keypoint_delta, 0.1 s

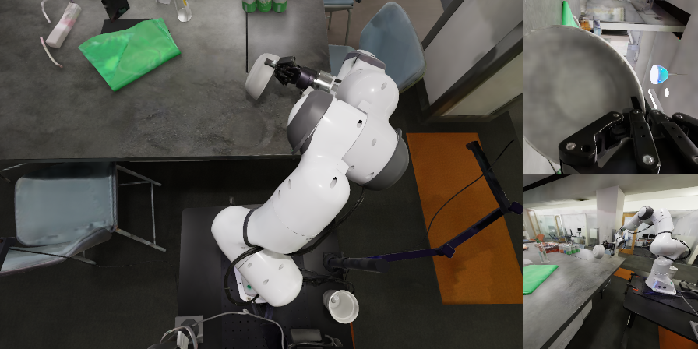R 22 715 630, -92 -11 37, 10 -99 -5, 6. Camera 903, 0 95 31, 100 0 0

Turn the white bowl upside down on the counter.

R506525491504463501508475499
